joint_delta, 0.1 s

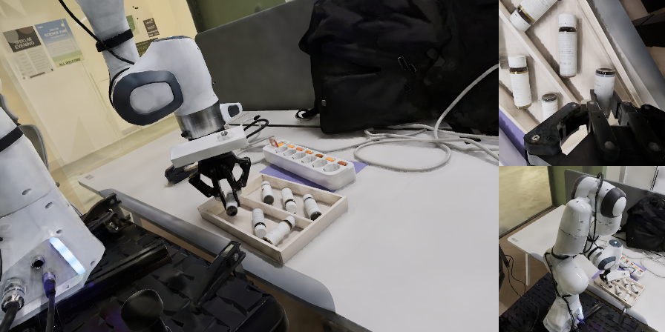R joints -18 18 6 -165 7 183 -70, 320 -81 44, 0 0 -100, -76 65 0, 24. Camera -19 -620 373, 56 73 -38, 68 -67 -29

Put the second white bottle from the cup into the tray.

R499563498524498537496476
